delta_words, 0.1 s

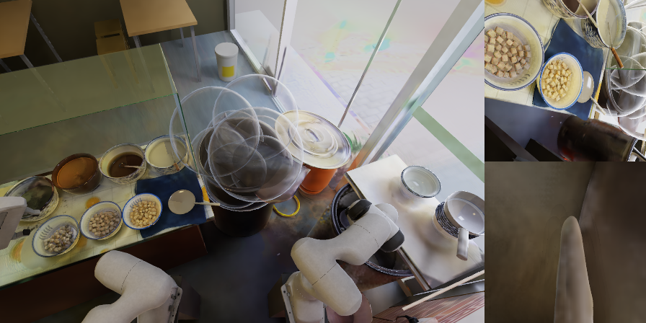R 569 1512 473, -70 72 -5, 72 70 -1, 28. L -685 806 300, 58 74 34, 57 -67 49, 76. Camera 1219, 1 83 56, 100 -1 0

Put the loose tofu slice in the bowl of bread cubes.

R up 1 tipaway 0 open 3 L right 0 tipaway 0 open 2
